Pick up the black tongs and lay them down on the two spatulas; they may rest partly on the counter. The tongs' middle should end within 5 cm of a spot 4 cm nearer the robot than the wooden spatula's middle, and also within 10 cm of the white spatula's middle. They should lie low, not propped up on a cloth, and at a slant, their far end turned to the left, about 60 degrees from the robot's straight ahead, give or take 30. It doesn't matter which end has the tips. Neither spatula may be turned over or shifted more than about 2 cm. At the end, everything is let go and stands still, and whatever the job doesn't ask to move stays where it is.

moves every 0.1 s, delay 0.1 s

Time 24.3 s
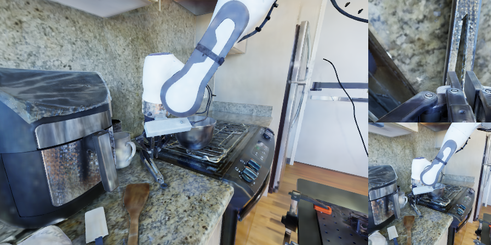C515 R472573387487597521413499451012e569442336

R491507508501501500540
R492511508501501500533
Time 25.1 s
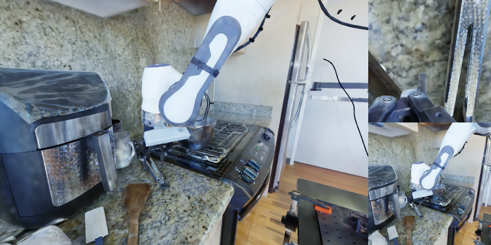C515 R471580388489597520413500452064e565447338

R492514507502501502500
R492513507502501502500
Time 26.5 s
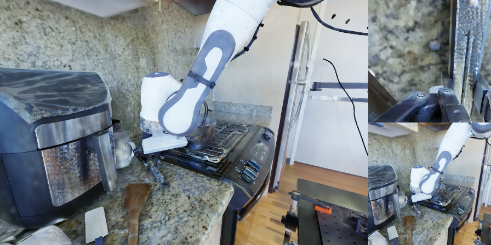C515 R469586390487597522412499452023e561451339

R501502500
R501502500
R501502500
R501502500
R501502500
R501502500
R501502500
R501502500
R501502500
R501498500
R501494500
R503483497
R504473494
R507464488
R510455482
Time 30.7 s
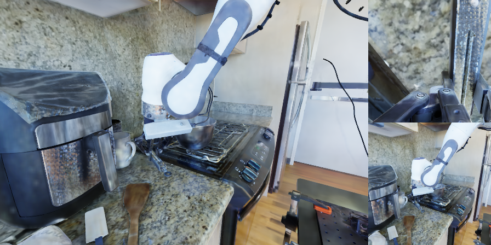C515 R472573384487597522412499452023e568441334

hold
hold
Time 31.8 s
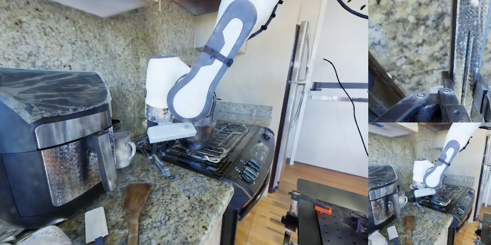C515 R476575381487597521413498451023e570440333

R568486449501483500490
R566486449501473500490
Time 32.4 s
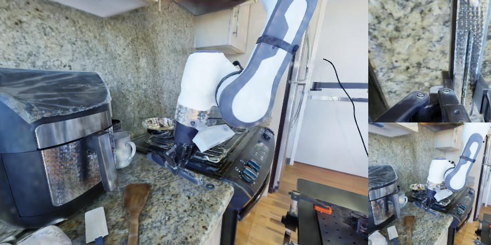C515 R497573363479597515436498423023e584429328

R531492462501460501490
R524493464502459501490
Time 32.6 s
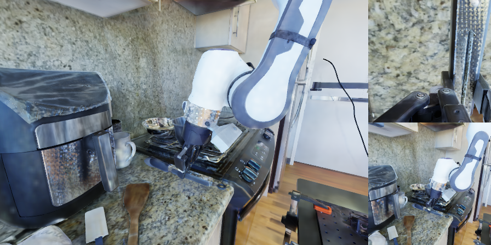C515 R500573357476597510453497412023e588428328

R520494467503459501490
R514496468503459501490
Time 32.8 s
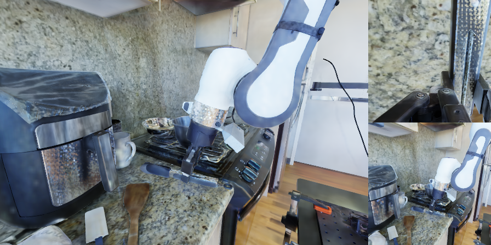C515 R502572351474596504472496404023e590427328

R509498469503459500490
R498501467503466500490
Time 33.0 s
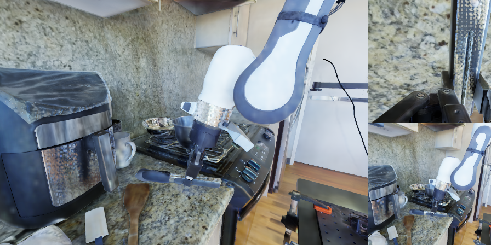C515 R503572347473596500487496401023e592426329

R489505462502473499490
R473510457500483499490
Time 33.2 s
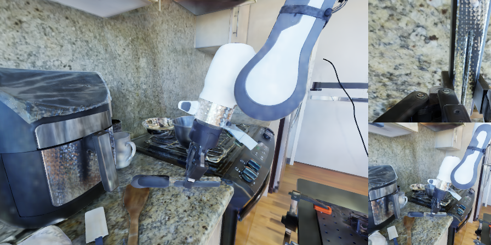C515 R503571343472596496509499400023e593426330

R459513455500490498490
R451517461500496498490
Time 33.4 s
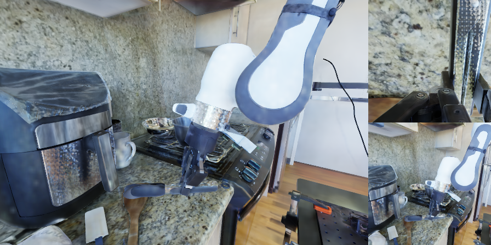C515 R499572336472596494518500402023e591427331

R448521467
R457524477
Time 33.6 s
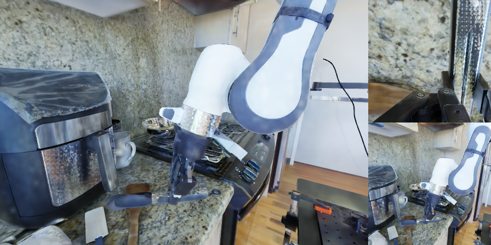C515 R492574330472596494521500402023e585429330

R467527486
R480526494
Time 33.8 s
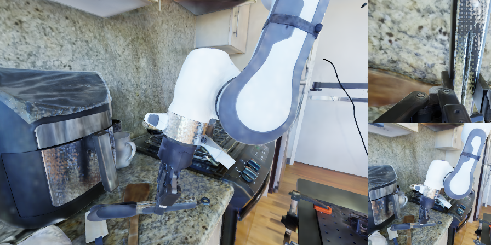C515 R486576326472596493521500402023e579432329

R488523498
R494518499
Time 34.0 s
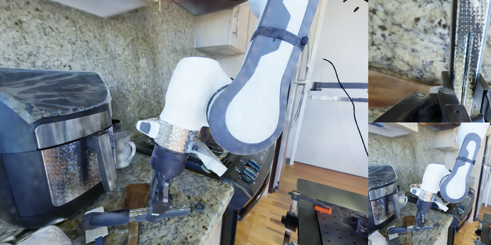C515 R483580325473596493521499402023e575435330

R496513499
R497508498
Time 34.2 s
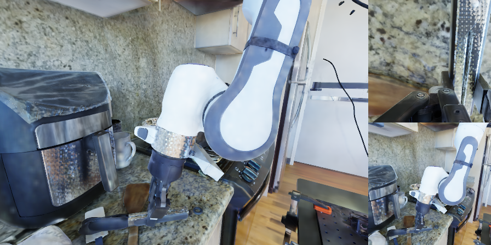C515 R482583326474596493521499402023e572437330

R498504497
R499502497
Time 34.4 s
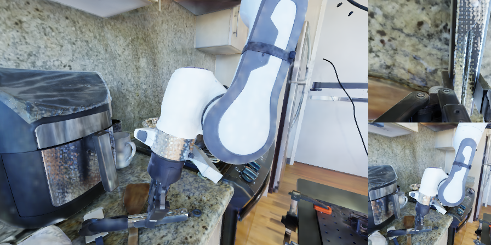C515 R482584326474596493521499402023e571438331

R500501496
R500501496
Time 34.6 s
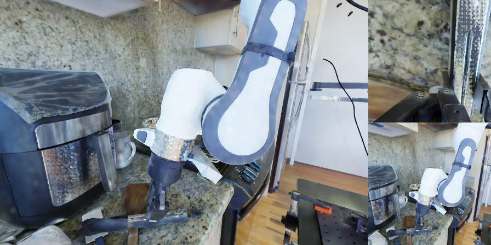C515 R482584326474596493521499402023e571438330

R500501497
R500501497
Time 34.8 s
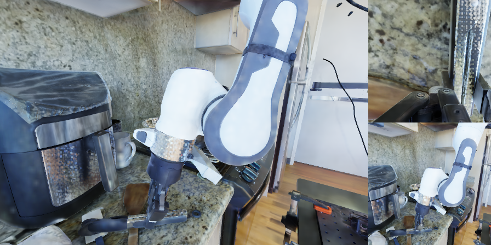C515 R482584326474596494521499402023e571438330

hold
hold
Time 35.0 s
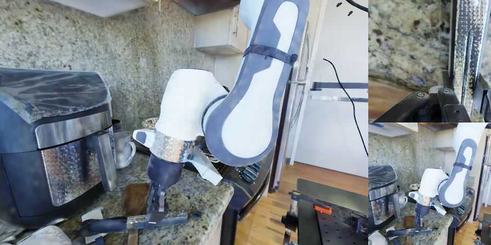C515 R481584325474596494520499402023e571438330

hold
hold
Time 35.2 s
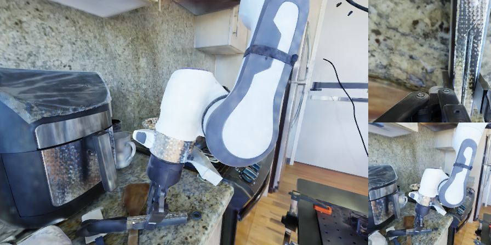C515 R481585325474596494520499402023e571438330

R500500500500499500534
R500499500500499500534
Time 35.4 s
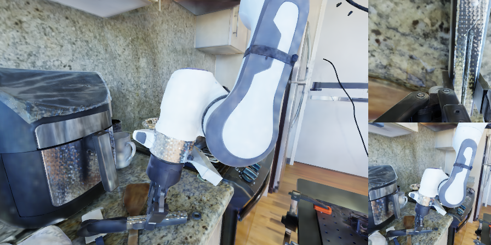C515 R481585325474596494520499402023e571438330

R500499500500500500534
R500498501499500500526
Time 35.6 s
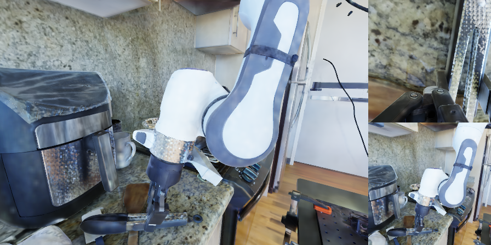C515 R481585325474596494520499402036e571438330

R501494500499500500525
R501490500499500500516
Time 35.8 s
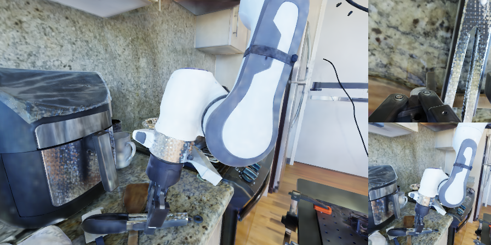C515 R481584325474596494520499402055e571438330

R503477501500500500515
R505465502500500500509
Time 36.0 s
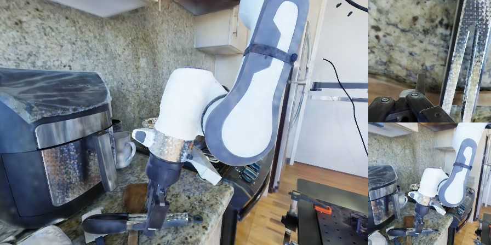C515 R481584325473596493520499402067e571438330

R512449503500500499515
R521439505501499498508
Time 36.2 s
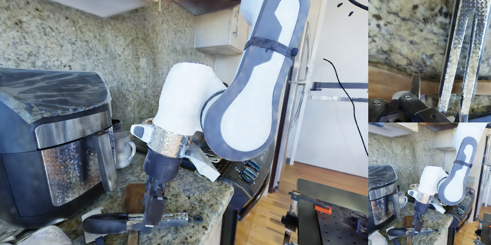C515 R479581324472596493520499402075e572437331

R530439506501499497511
R537445507502499497505
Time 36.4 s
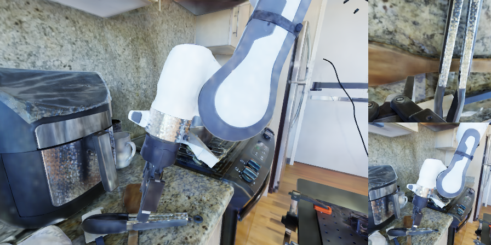C515 R478571325471595492520497402084e579433330

R538461506503499496500
R536474504503499496500
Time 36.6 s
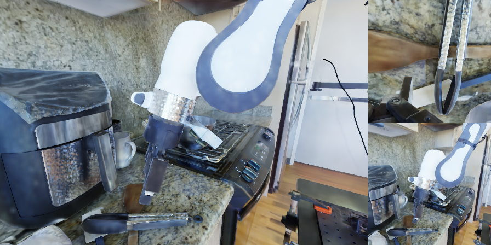C515 R479565325470595491520497402088e585429328

R530487502503499496500
R524495501502499497500
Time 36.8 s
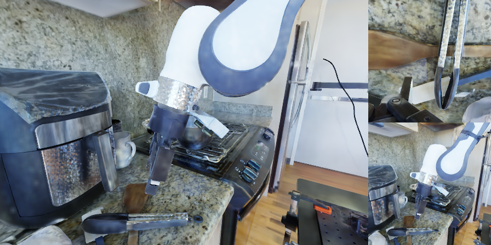C515 R483559326471595492520498402088e590426323

R520499501501499497500
R517501501501499497500
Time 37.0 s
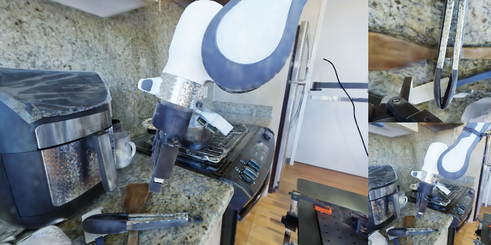C515 R484558326471596493520499402088e592425322

R516500501
R515500501
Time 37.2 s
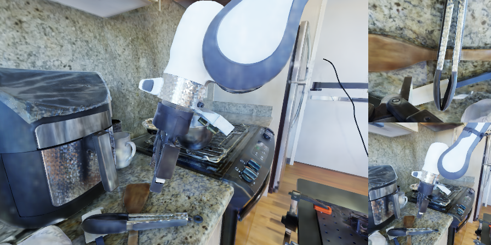C515 R485558326472596493520499402088e592425321

R513499501
R509498501
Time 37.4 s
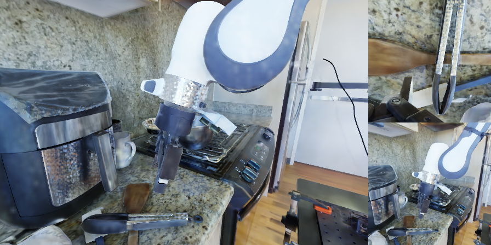C515 R486559326472596493520498402088e592424321

R505498501
hold
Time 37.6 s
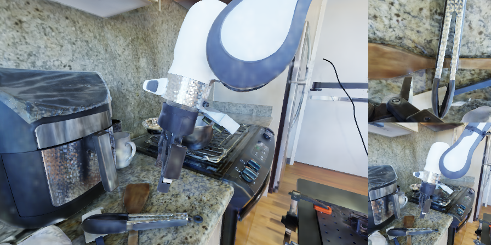C515 R488558327474596493521499402088e594424319

hold
R498501500
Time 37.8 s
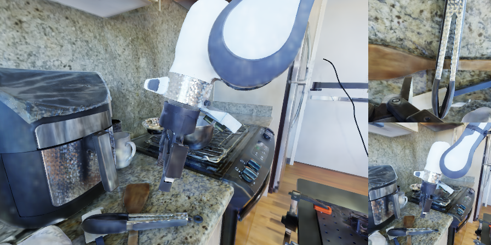C515 R489558327474596494521500402088e594423318

R498501499
R498501499
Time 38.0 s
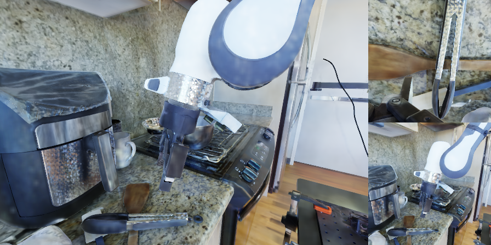C515 R489558327474596494521500402088e594423318

R498501499
R498501499
R498501499
R498501499
R498501499
R498501499
R498501499
R498501499
R497501500
R497500500
R497500500
